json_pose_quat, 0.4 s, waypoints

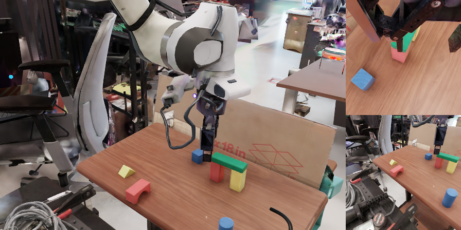R 592 -23 108, -4 -1 -100, -86 -51 3, 68. Camera 52 -398 546, 66 60 -46, 67 -74 0
{"arm": {"position": [0.592, -0.023, 0.108], "rotation": [0.011, 0.868, -0.496, -0.014], "gripper": 0.068}}

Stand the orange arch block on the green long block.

{"arm": {"position": [0.520, 0.023, 0.101], "rotation": [0.001, 0.967, -0.256, -0.003]}}
